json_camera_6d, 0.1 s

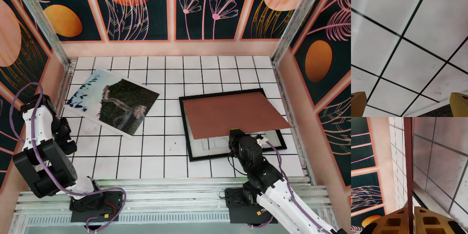R 229 62 914, -14 -57 81, 5 81 58, 3. L -427 97 908, 0 49 87, -50 -75 43, 78. Camera 948, 0 -50 -87
{"right": {"position": [0.229, 0.062, 0.914], "rotation": [0.989, -0.124, 0.082, 0.054, 0.815, 0.577], "gripper": 0.003}, "left": {"position": [-0.427, 0.097, 0.908], "rotation": [-0.865, 0.437, -0.246, -0.502, -0.752, 0.428], "gripper": 0.078}}

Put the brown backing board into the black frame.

{"right": {"position": [0.228, 0.061, 0.914], "rotation": [0.988, -0.130, 0.079, 0.063, 0.822, 0.566], "gripper": 0.000}, "left": {"position": [-0.427, 0.097, 0.908], "rotation": [-0.865, 0.437, -0.246, -0.501, -0.751, 0.430], "gripper": 0.080}}
